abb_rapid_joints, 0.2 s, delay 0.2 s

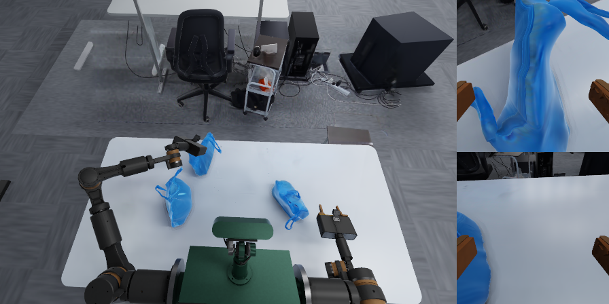R joints 99 -86 69 141 -27 -56 -157, 348 -434 131, 93 -2 -37, -3 -100 -3, 72. L joints -48 64 28 -92 -80 43 -49, 643 211 173, 53 -27 -80, -45 -89 0, 71. Camera 19 31 1210, 49 2 -87, 4 -100 0
T_ROB_R: MoveAbsJ [98.7,-86.4,68.7,140.7,-27.0,-55.9,-157.2], vmax, fine, tool0;
T_ROB_R: g_MoveTo 72.0;
T_ROB_L: MoveAbsJ [-48.1,64.4,27.9,-92.2,-79.8,42.7,-48.7], vmax, fine, tool0;
T_ROB_L: g_MoveTo 71.4;

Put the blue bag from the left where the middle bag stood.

T_ROB_L: MoveAbsJ [-44.9,65.4,29.3,-90.7,-76.2,40.3,-50.5], vmax, fine, tool0;
T_ROB_L: g_MoveTo 65.7;
